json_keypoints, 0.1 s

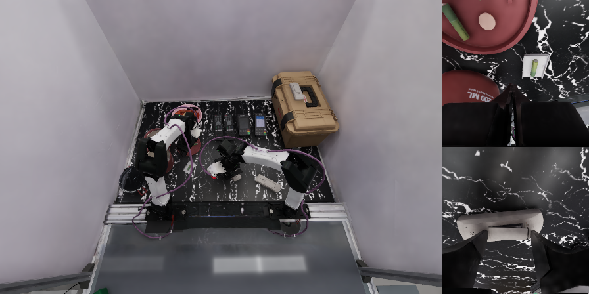R 222 -17 43, 2 29 -96, 84 51 18, 64. L 291 227 71, -3 2 -100, -52 -85 0, 0. Camera -179 32 952, 50 0 -86, -1 -100 0
{"right": {"points": [218.8, -52.3, 157.6, 186.4, -38.7, 35.5, 256.7, 4.2, 50.3]}, "left": {"points": [295.0, 224.6, 191.1, 285.6, 218.7, 71.2, 296.0, 235.7, 71.2]}}

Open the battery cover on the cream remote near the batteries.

{"right": {"points": [200.1, -66.3, 141.4, 166.9, -59.8, 19.1, 236.8, -17.7, 30.1]}, "left": {"points": [294.7, 224.3, 191.0, 285.4, 218.4, 71.1, 295.8, 235.5, 71.1]}}
